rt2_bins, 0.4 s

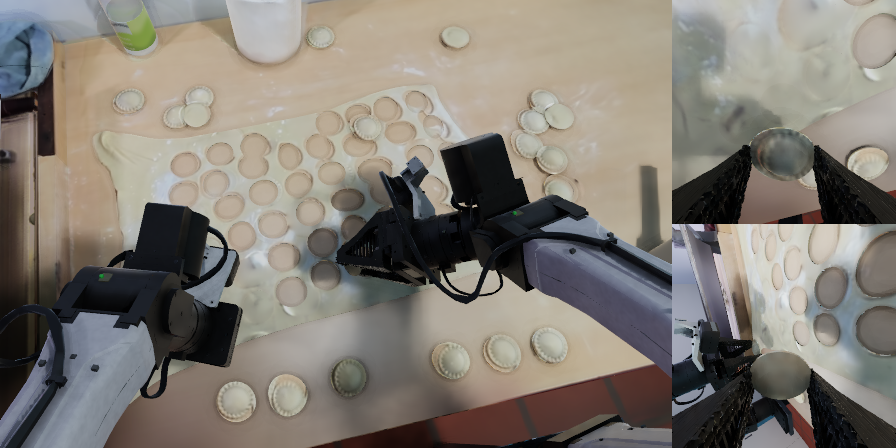R 285 -43 93, 16 82 -55, -14 -53 -84, 45. L 241 152 58, 8 -4 -100, -39 -92 1, 51. Camera 94 23 696, 37 -8 -92, -21 -98 0

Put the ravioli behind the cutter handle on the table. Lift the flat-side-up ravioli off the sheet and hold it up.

0 106 135 140 172 127 153 142 71 163 107 127 126 127 126
